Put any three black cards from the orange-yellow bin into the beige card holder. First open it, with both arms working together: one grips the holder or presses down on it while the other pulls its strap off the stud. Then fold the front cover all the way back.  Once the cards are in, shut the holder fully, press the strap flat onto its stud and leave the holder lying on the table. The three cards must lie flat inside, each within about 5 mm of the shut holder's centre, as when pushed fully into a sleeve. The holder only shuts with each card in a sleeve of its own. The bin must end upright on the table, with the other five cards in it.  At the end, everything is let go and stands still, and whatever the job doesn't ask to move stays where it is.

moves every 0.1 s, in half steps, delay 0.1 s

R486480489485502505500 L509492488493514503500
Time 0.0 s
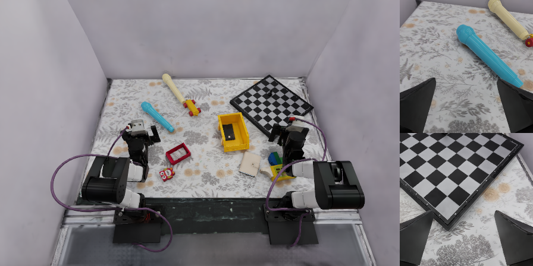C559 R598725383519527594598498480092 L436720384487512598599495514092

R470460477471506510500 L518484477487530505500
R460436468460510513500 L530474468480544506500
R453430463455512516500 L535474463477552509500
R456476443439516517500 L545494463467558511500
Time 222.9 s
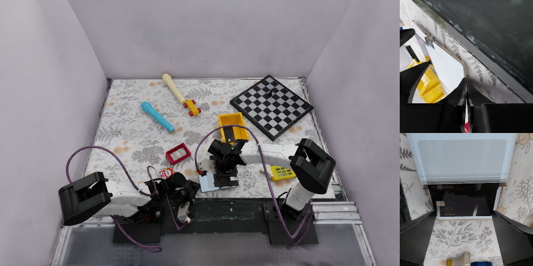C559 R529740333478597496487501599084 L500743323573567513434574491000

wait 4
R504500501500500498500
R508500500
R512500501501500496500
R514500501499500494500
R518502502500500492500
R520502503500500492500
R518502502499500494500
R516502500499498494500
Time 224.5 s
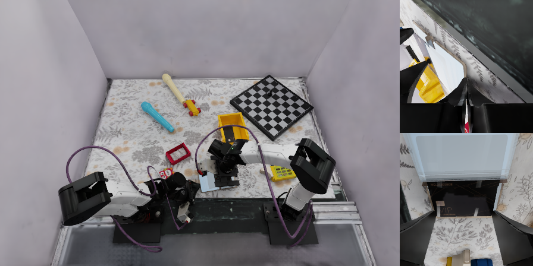C559 R531740333480598497488501599084 L500743323573567513434574491000

R506502499
R504502499
hold
hold
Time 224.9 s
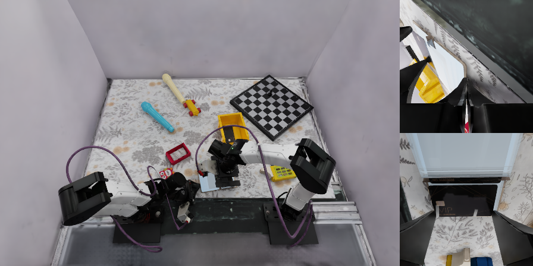C559 R532740333482598497486501599084 L500743323573567513434574491000

hold
R500498502
R498494502
R498494502
R498496502
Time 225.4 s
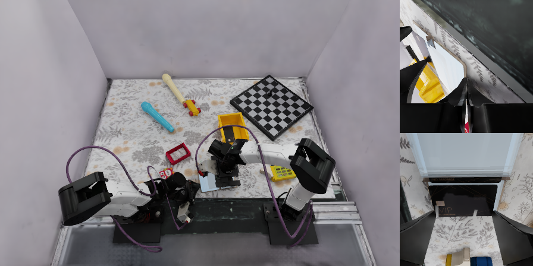C559 R532740333482598496486501599084 L500743323573567513434574491000

R496498501499502504500
R492498500
R487498501498502508500
R482498500498502510500
R479498501497502512500
R473498500497502514500
R475498500497502512500
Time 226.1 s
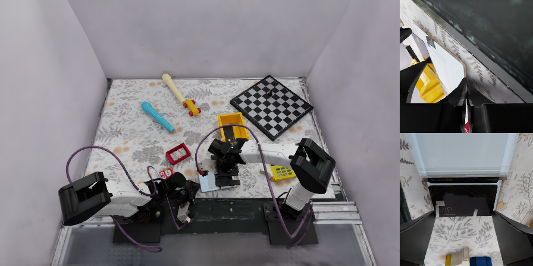C559 R531740334481598496487501599084 L500743323573567513434574491000

R478498499498502510500
R482498498498502510500
R482496498498502510500
R484496498498502510500
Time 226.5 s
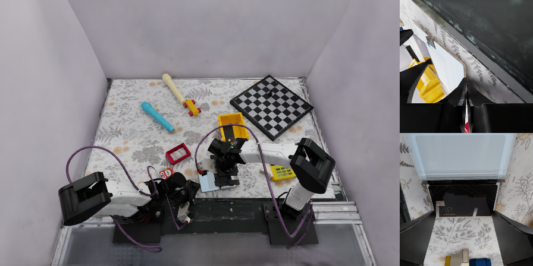C559 R530740334480598496487501599084 L500743323573567513434574491000

R484496498498502508500
R486496499498502508500
R490498498
R494498499
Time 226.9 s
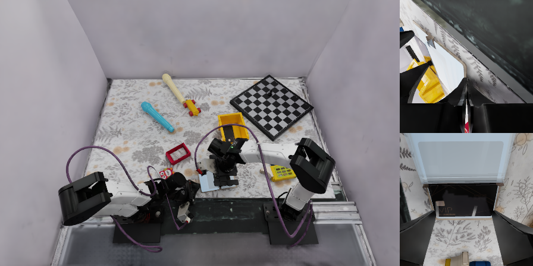C559 R529740334478597496487501599084 L500743323573567513434574491000

R496498499
hold
hold
hold
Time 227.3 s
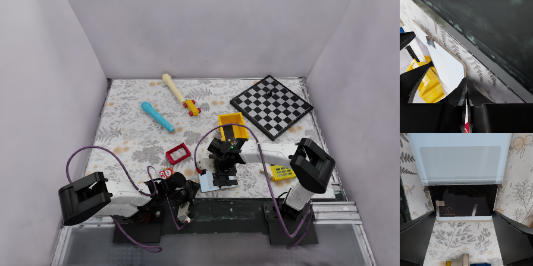C559 R528740334476597495487502599084 L500743323573567513434574491000

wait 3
R502502500
R500504498
R500506498502498500500
R498508498
R500508498
R504508499
